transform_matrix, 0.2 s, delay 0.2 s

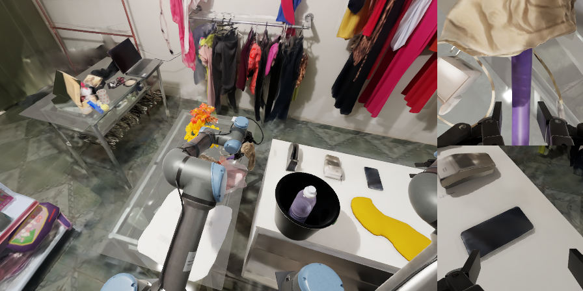R 452 -958 198, 54 49 -68, 66 -75 0, 88. L 729 -121 31, 12 7 -99, -85 -51 -14, 38. Camera -119 9 1035, 68 -3 -73, -5 -100 0
right matrix: 0.511 0.665 0.545 0.452 0.453 -0.747 0.487 -0.958 0.731 -0.003 -0.683 0.198; gripper: 0.088
left matrix: 0.517 -0.847 0.122 0.729 -0.856 -0.512 0.071 -0.121 0.003 -0.141 -0.990 0.031; gripper: 0.038

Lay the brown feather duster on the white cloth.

right matrix: 0.512 0.665 0.544 0.453 0.453 -0.747 0.487 -0.958 0.730 -0.004 -0.684 0.198
left matrix: 0.517 -0.848 0.120 0.729 -0.856 -0.511 0.075 -0.120 -0.002 -0.141 -0.990 0.026; gripper: 0.000
